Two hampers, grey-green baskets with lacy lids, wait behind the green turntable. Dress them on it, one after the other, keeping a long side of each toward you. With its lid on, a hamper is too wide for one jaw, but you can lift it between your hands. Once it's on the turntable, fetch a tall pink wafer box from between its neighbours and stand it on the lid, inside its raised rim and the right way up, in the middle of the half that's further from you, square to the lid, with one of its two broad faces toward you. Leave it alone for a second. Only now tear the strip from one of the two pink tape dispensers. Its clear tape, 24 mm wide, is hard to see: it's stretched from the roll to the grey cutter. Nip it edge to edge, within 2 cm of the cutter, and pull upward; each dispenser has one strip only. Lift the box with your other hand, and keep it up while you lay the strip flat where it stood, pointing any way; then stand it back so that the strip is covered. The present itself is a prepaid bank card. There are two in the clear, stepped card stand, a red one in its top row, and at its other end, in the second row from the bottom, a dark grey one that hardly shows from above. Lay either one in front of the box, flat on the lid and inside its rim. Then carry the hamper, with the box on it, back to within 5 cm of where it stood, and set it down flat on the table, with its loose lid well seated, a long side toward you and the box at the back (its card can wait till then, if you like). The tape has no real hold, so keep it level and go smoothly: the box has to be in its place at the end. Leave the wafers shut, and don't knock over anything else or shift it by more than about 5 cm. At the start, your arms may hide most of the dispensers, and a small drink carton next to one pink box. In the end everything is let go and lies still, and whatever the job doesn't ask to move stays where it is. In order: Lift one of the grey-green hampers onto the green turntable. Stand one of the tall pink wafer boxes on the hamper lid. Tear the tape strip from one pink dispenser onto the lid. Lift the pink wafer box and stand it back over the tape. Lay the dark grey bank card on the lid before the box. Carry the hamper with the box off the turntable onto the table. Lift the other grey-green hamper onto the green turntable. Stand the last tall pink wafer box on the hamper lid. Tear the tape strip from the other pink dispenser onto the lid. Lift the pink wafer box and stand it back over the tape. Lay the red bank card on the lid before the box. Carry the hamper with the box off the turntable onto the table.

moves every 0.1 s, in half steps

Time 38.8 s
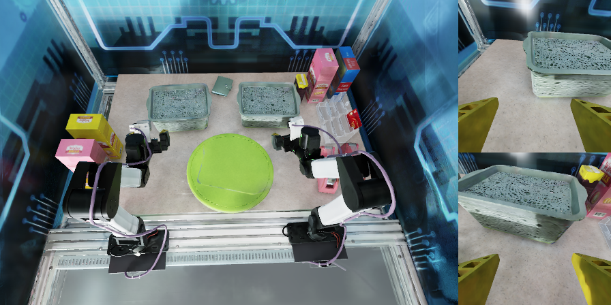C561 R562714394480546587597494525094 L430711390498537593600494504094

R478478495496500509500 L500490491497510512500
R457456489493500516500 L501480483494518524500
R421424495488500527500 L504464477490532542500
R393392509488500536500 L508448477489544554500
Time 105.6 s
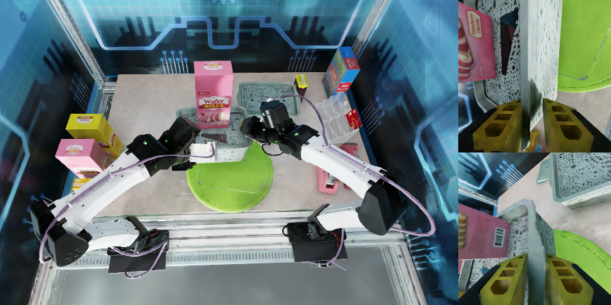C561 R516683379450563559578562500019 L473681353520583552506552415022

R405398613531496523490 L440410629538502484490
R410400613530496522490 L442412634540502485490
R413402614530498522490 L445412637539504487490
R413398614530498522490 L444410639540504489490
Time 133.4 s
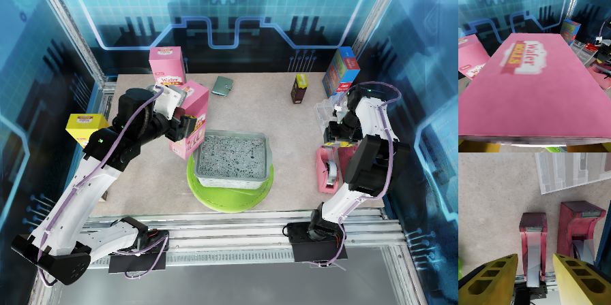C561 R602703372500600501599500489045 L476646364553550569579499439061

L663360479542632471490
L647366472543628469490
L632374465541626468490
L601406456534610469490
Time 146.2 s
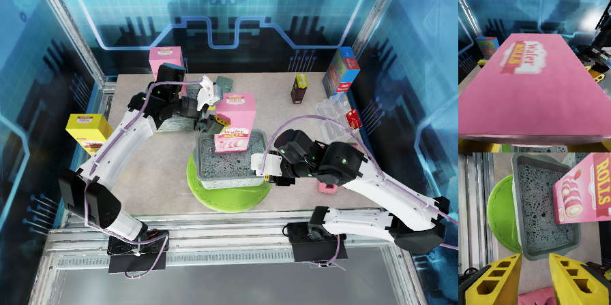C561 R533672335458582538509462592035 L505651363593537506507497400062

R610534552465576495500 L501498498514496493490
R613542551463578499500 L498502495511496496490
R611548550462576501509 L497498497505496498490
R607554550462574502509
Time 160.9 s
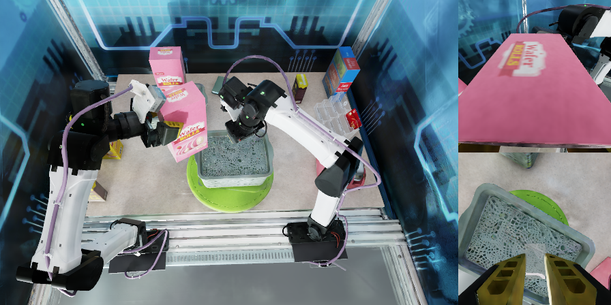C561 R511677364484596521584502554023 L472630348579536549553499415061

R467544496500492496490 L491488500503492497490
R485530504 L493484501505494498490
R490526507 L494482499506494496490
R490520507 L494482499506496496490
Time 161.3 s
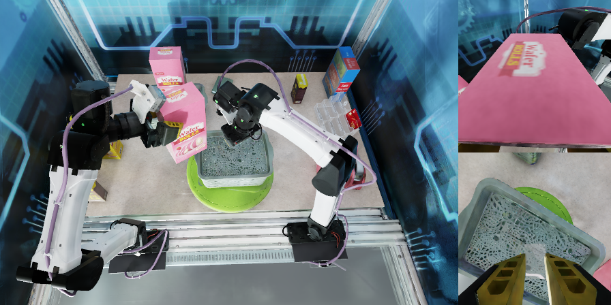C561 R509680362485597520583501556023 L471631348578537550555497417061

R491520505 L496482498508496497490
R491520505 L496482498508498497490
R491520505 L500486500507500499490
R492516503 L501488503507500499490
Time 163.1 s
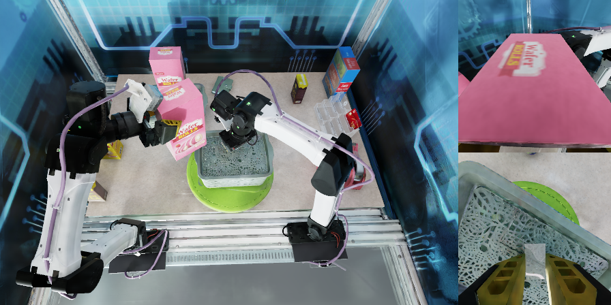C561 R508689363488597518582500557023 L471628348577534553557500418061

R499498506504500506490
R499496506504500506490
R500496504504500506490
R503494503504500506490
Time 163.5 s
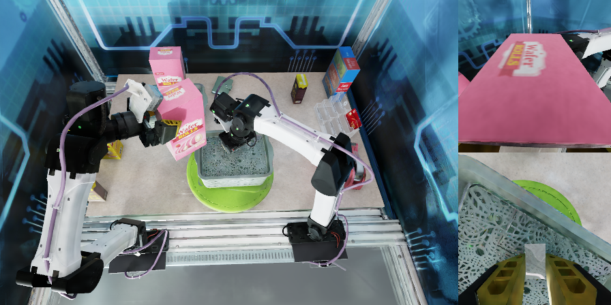C561 R507691363487597519582500557023 L471628348577534553557500418061

R503492503504500506515
R503492503505500504515
R501492503503500503513
R503492499
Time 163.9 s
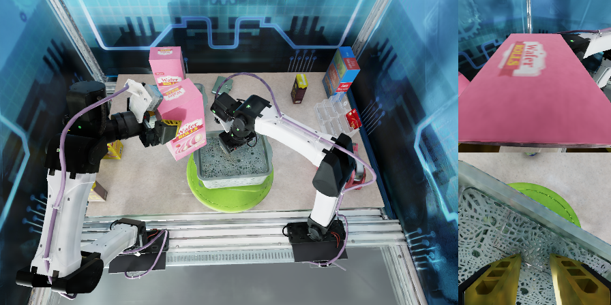C561 R507691363487597520582499557036 L471628348577534553557500418061

R503492499
R501492498
R501494498
R501494498
R501494498
R501494498
R501494498
R501494498
R503496499
R503496499
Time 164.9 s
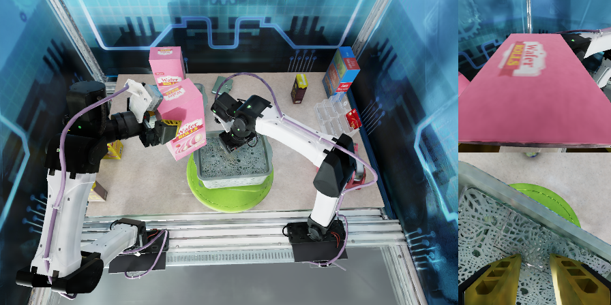C561 R507691363486597520582500557036 L471628348577534553557500418061

R503496499
R503496499
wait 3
R503484499
R503468499
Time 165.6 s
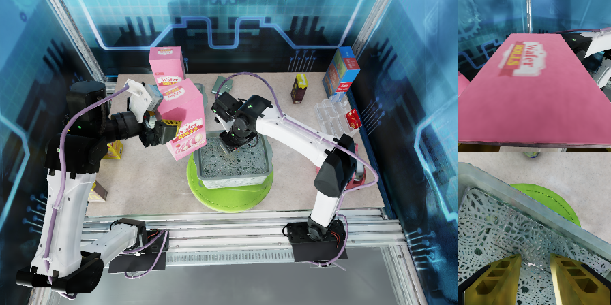C561 R507690363485597520582500557036 L471628348577534553557500418061

R516444507503502503500
R531428514505504509500
R572436526508506512500 L524506511500510500490
R602442533510508516500 L546510521500520500490
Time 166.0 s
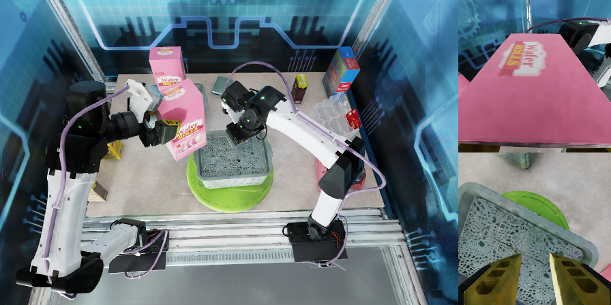C561 R515681367482595524584503553036 L472628348578535552555499417061

R627462540512510517500 L581518539500534500490
R636486544512510517500 L602520555503542499490
R629506554513508515525 L619518562505550498490
R623512562516506514525 L625506559510556493490
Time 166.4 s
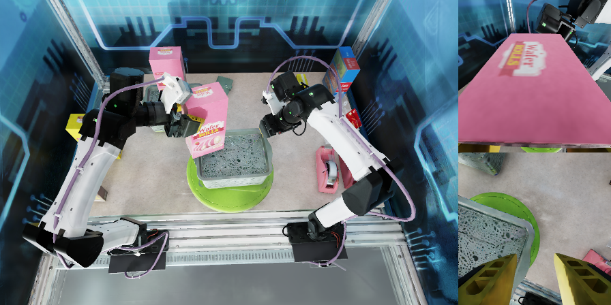C561 R542678372480593531591506542054 L487638357585541532538493408061

R618516569518504513514 L614490545516554490490
R619516571521504512500 L602480533519552487490
R620518574522504510500 L571486512519540487490
R621518577523504508500 L550496501517532486490
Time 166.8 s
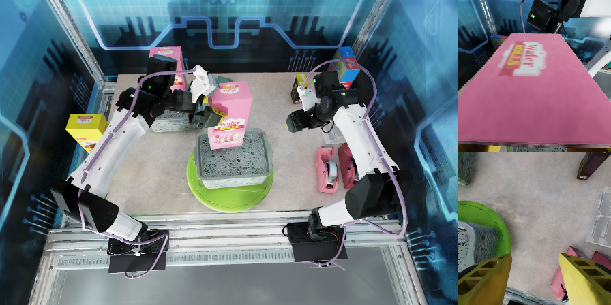C561 R567682380480591538595508531061 L501643365591539516520495402061

R621520577526504505500 L527504493514522489490
R625526578524504504500 L518514489509518491490
R629534580523506502500 L514512489505514494490
R631538583522506501500 L510500487503512493490
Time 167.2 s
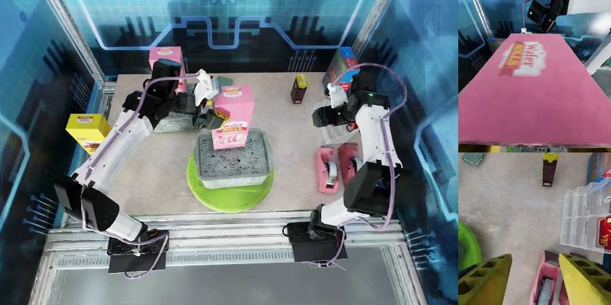C561 R588684387483587547597507522061 L503646366592538514516498401061

R633538584522506499500 L510488487506512492490
R636536583525508498500 L508486486503512493490
R639528587527508494500 L507488484502512495490
R640518589530510492500 L507490484501510494490
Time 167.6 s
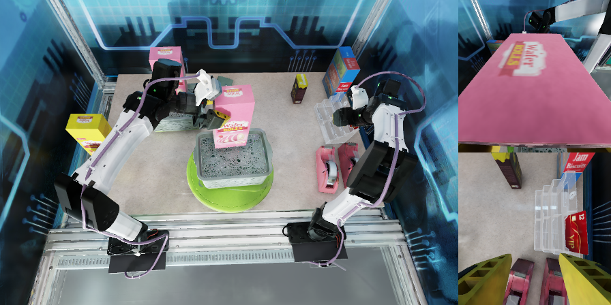C561 R614693395489584553599506511061 L504646365592536513514499401061

R623504586530508492500 L506490487500510496490
R609498580530506492500 L504492491502506496490
R567492565525500494500 L502496495
R534490551518496495500
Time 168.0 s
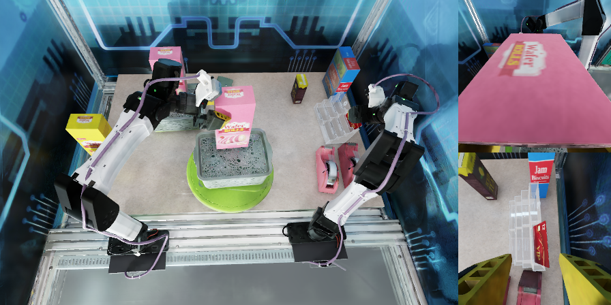C561 R628695401495580560600503504061 L504645364593534510511499401061

R512490543515494496500
R507490538512494497500
R508494536512494499500
R507494534510494498500
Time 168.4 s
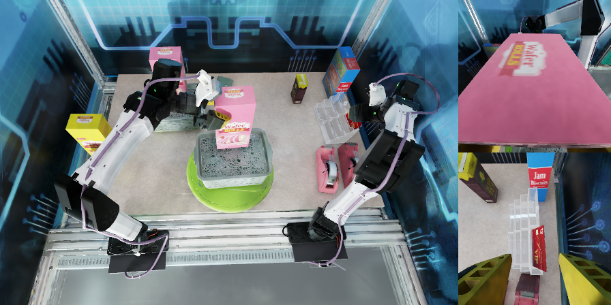C561 R629694402496578562600501505061 L504645364594534510511499401061

R505496528507496499500
R503498519
R500498509
R500500504
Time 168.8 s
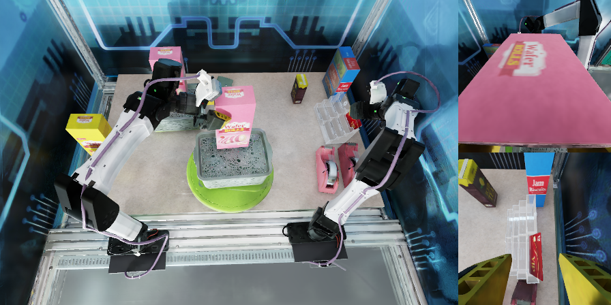C561 R630694405495576564600501507061 L505645364594534510511499401061

hold
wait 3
R496512498 L499506502
R494522499500498500500 L500510500503500499490
R492538499 L500520500505500498490
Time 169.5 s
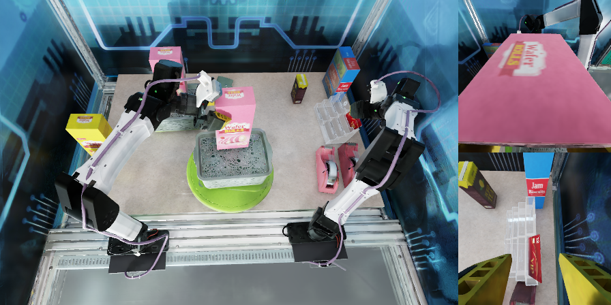C561 R631693406496575566600499507061 L505647364593534510511499401061

R486556496 L498524499507500499490
R486570492 L498520495507500499490
R488570492 L497512492509500500490
R493560492 L496500494509500500490
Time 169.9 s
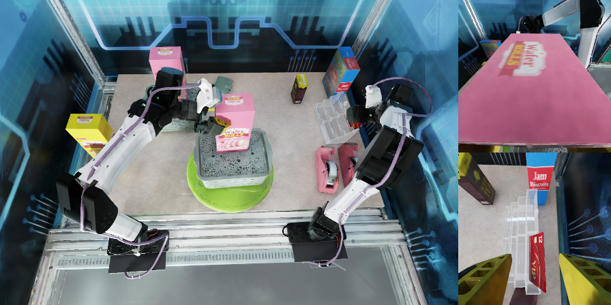C561 R630701406495576565600500508061 L505652363594534510510500401061

R494554493 L497498497
R494538493 L497498501502498501532
R494530493 L497498501502498501532
R493524490 L496500498502498501521
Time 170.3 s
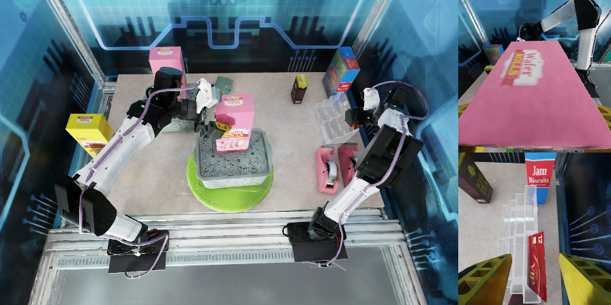C561 R630703407496575566600499508061 L505650363594532511510504401091

R492524488 L496510498
R491526487494500504500 L496518498493498506500
R489526486494500504500 L497522501491498505500
R491524487494500504500 L497522501491498505500
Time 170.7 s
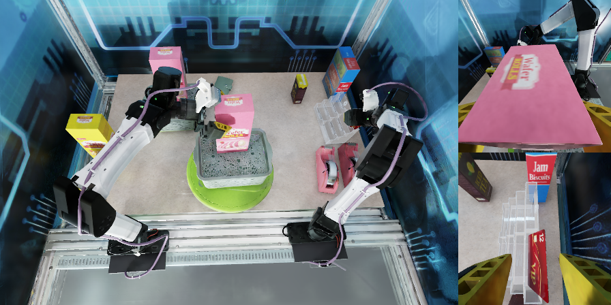C561 R630705407495575566600500508061 L505649363594531511510506401091

R494514493 L497520501491498505500
R497504497 L497520501491498505500
L497516501493498506500
L492518494491500505500
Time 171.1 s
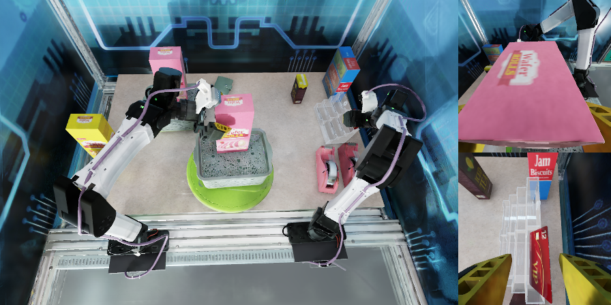C561 R629706406495576565600501508061 L504650363594533510510503401091

L486516487489502504500
L469514482490504502500
L455508473491506500500
L439492475494506499500
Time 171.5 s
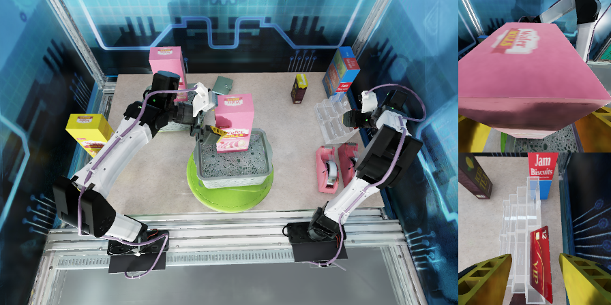C561 R629706406495576565600501508061 L501654361593536508510498400091

L431476473499506497500
L439460485502504496500
L448446498507502494500
L472444498510504493500
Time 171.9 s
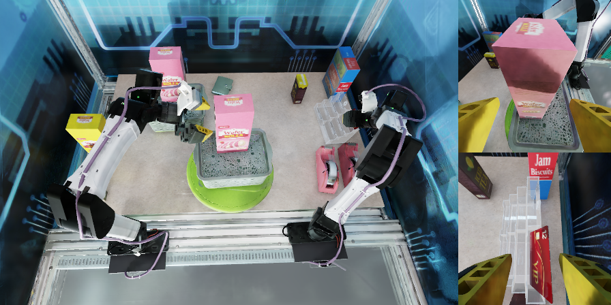C561 R629706406495576565600501508061 L491653361592538510512496401091

L487458494508506493500
L498476490502506495500
L498478495502506495500
L499478497502504495500
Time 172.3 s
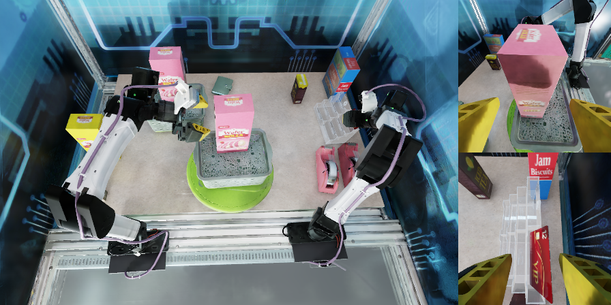C561 R629706406495576565600501508061 L489651361592537510511498401091

L499476497502504495500
L500480500502504495500
L500486500
hold
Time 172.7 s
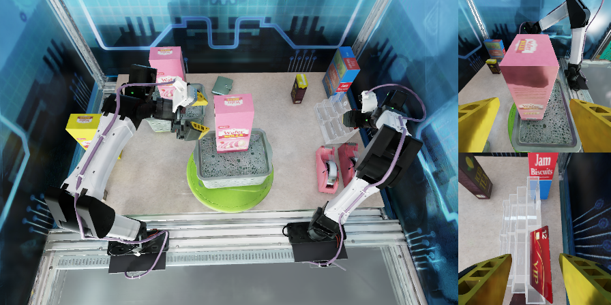C561 R629706406495576565600501508061 L489647360593534509509500400091

hold
L500506504
L500504504
hold
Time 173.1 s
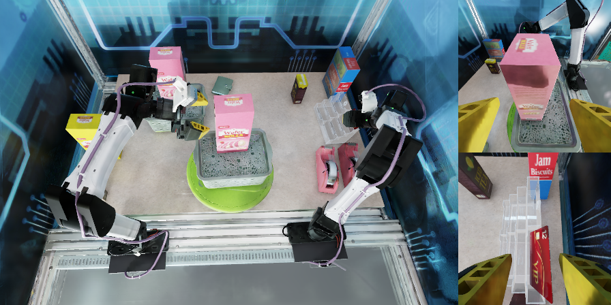C561 R629706406495576565600501508061 L489648361594534508509499400091

hold
hold
hold
R500500500500500500460 L486510498492486499500
R500500500500500500460 L471518496482476496500
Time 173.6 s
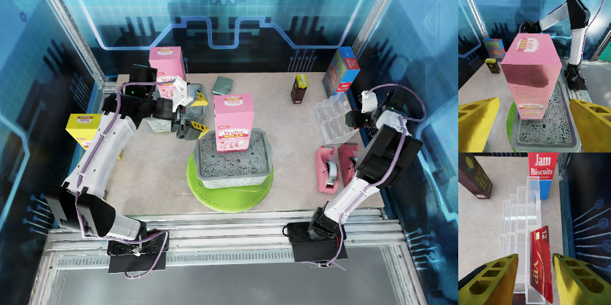C561 R629706406495576565600501508043 L489648361594534508509498400091

R500500500500500500460 L456534491469458495500
R500500500500500500478 L448536488463444494500
R500500500500500500490 L455538493459432493460
R505506498 L462538502456426491460
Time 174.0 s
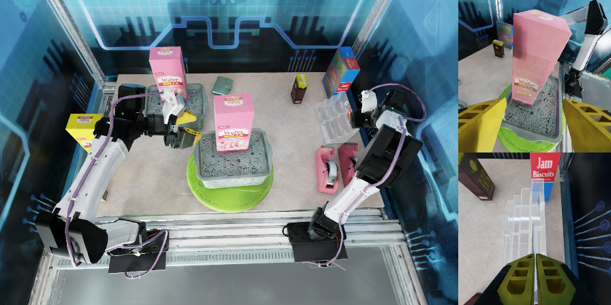C561 R628706406493576565600501508000 L482656356590536523533475409063

R505504498 L470542513455420488477
R505506498 L476544520453416488500
R503494497 L480546520454414486500
R503484497 L478542521455412482500
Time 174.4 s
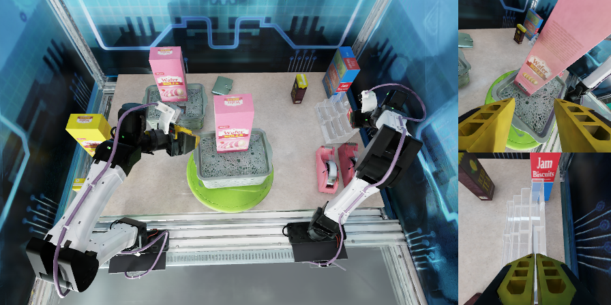C561 R628706406493576565600501508000 L479664354580543542560452435051

R499458497 L474544523457408483500
R497432497 L471546526458406481500
R483402490502494496500 L471552526461406480500
R470374489508488493500 L468558527464408482500
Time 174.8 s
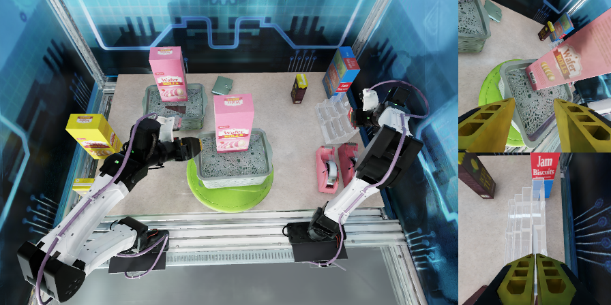C561 R628702404493578562600503508000 L479674353564554555574438474051

R436366467515472487500 L468562527475420482500
R409368448519458482500 L469564530485432484500
R378390425520444480500 L472558529495448487500
R355422408518436484500 L479544528505464489500
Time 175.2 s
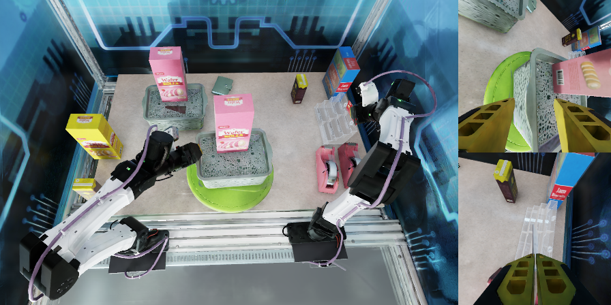C561 R618686398491575565597493522000 L476686353551562560576435502051

R342450398515434487500 L488514526513476491500
R340454397515434487500 L494494524517482492500
R339452399519434487500 L496482523517486492500
R342450398519436487500 L495484520516488494500
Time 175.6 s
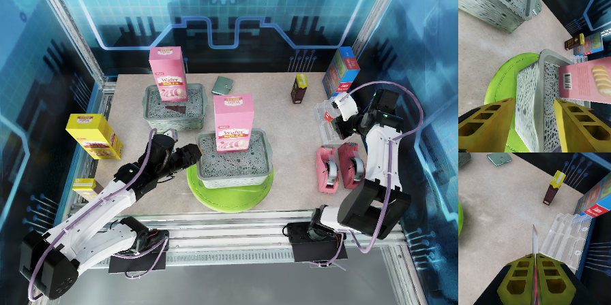C561 R592680381475573564582481553000 L476689354548561563575434507051

R344454394518436489500 L494486517515488496500
R346458393518438490500 L494488517513488495500
R349464392517440492500 L493488515513490495500
R352468390515442491500 L496486514511492496500
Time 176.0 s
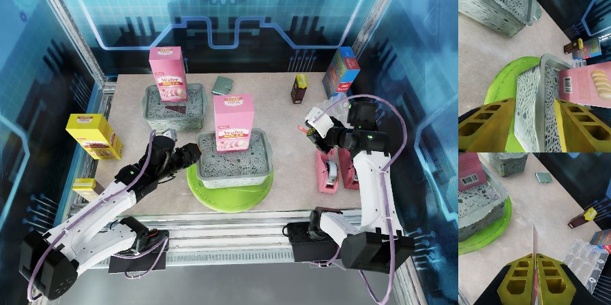C561 R565673364458569559557470576000 L475689355547558567574433508051

R359472395515444491500 L499486508508496497500
R363476401513448491500 L500490504
R365482415515454491500
R365482430517460492500
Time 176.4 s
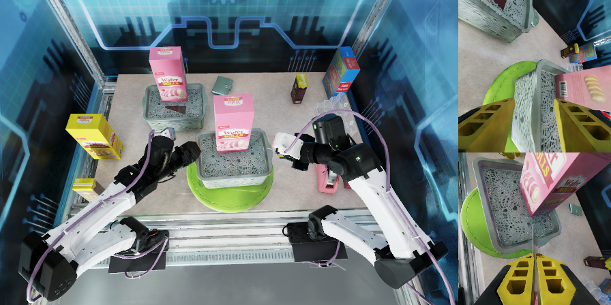C561 R539671345442570542520462590000 L475687356546556569573432507051

R362480460526468496500
R355470490533472504500
R363480522538478508500
R375484538538482513500
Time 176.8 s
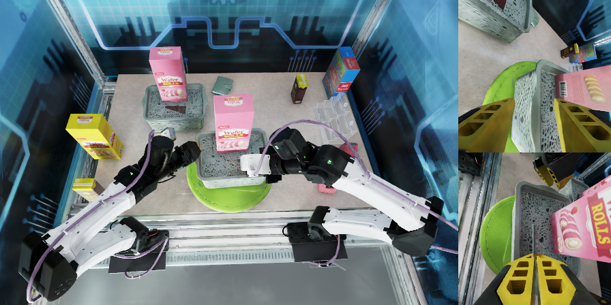C561 R517676338438572532494455589000 L475687356546556569573432507051

R411492547534490517500
R437498548530492520500
R459498543523496521500
R468496538518498519500
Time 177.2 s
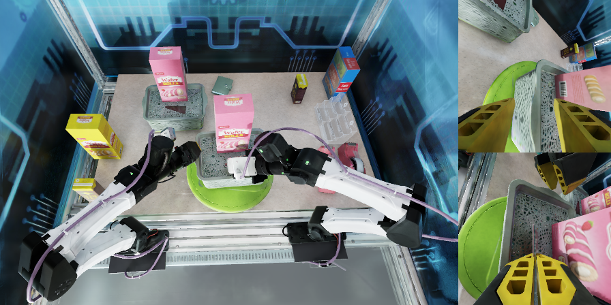C561 R510683342436569535490447584000 L475687356546556569573432507051

R474478532515498520500
R479472523512500517500
R484472517509500513500
R485472513508498512500
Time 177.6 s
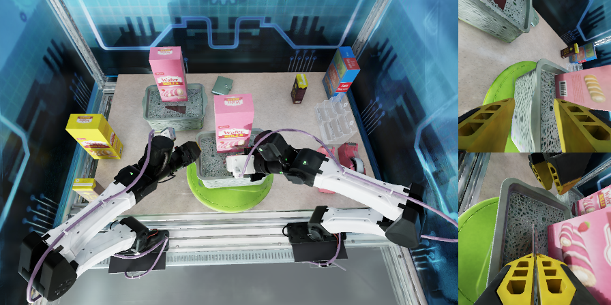C561 R509683344435566538492445583000 L475687356546556569573432507051

R486472511508498512500
R486472511508500512500
R487474509506500511500
R490480507505500509500
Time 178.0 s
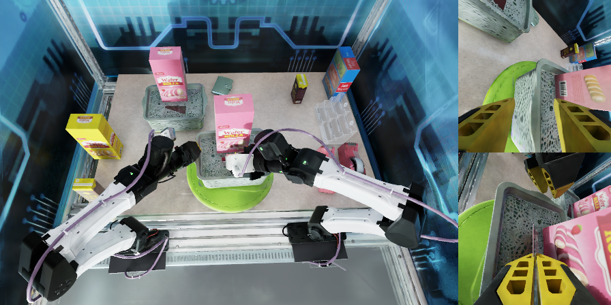C561 R508681345433563539493443582000 L475687356546556569573432507051

R494486504503498508500
R496490500
R498494499
R500498496
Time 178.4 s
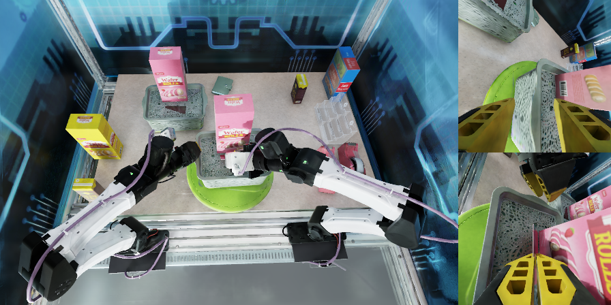C561 R507680346431561540495441581000 L475687356546556569573432507051

R502500496
hold
hold
hold
R503506499
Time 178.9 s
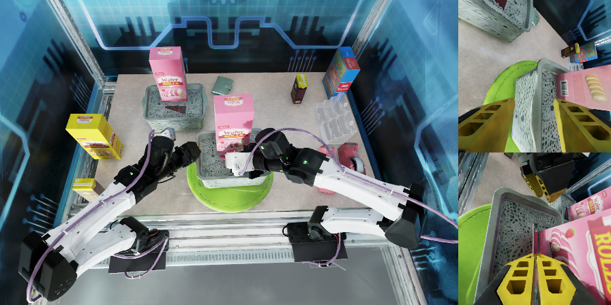C561 R507680346431561539494442581000 L475688356546556569573432507051

R502510501
R502518501
R499520502
R498518504500502500500
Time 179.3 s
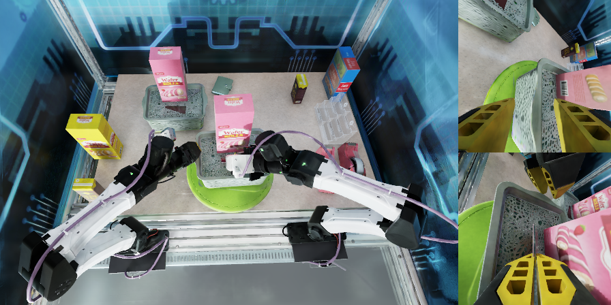C561 R508683346432562539494442581000 L475688356546556569573432507051

R498514505
R498506505502502501528
R498506504500502500528
R499504502500502500519
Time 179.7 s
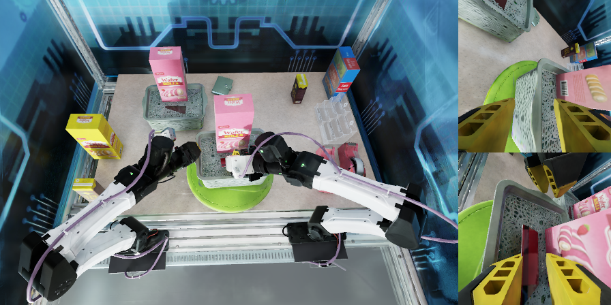C561 R507684346431561539494442581027 L475688356546556569573432507051

R498502504
R501504503
R501502503
R501504503
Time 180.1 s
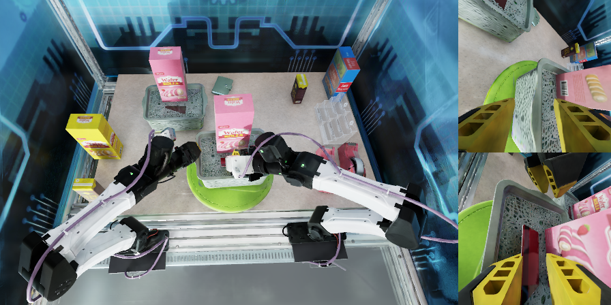C561 R507684346431561539494442581027 L475688356546556569573432507051

hold
R501492494
R501482487
R503456469
R506432452
R514416449490512507500
R527414455483522512500
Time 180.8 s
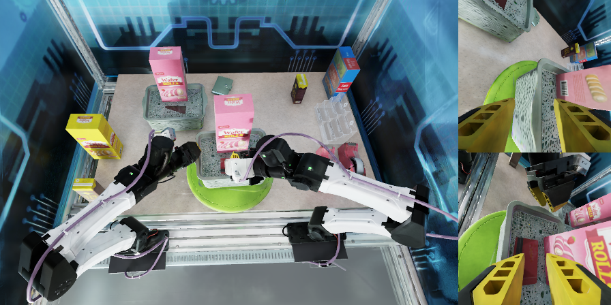C561 R506677340429559538494441581027 L475688356546556569573432507051

R546446477468540518500
R557474491454550523500
R567492508444560532522
R569500518439566538522
